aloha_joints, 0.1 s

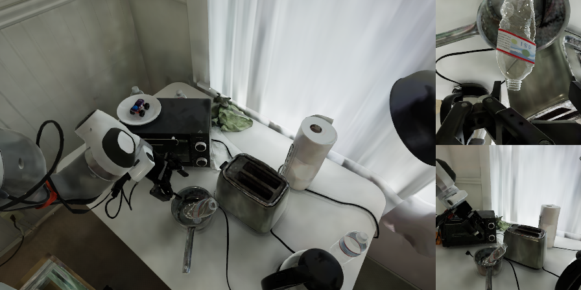R joints 11 -12 -3 -151 -56 135 123, 449 -41 214, 23 -54 -81, 94 33 4, 77. Camera 178 -328 913, 53 31 -79, 51 -86 0
[0.188, -0.213, -0.053, -2.638, -0.986, 2.353, 2.149, 0.87]

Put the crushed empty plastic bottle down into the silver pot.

[0.198, -0.223, -0.047, -2.645, -0.949, 2.335, 2.117, 0.87]
